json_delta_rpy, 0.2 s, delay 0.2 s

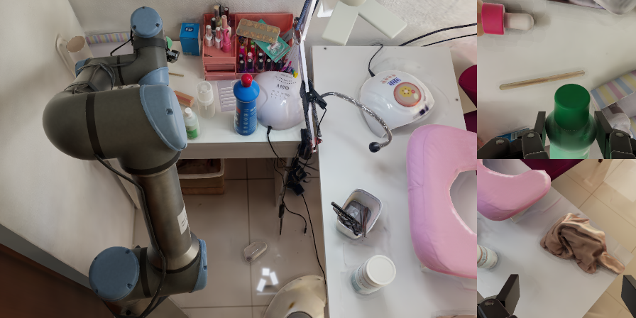R 379 -368 418, 47 -2 -88, -2 -100 1, 88. L 494 771 85, 19 30 -93, -50 85 18, 45. Camera 67 -23 1240, 29 30 -91, 72 -70 0

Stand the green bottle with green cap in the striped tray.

{"left": {"position": {"x": -10.6, "y": 13.4, "z": 15.9}, "rotation": {"roll": 1.7, "pitch": 9.8, "yaw": -8.5}, "grip": 0.05}}
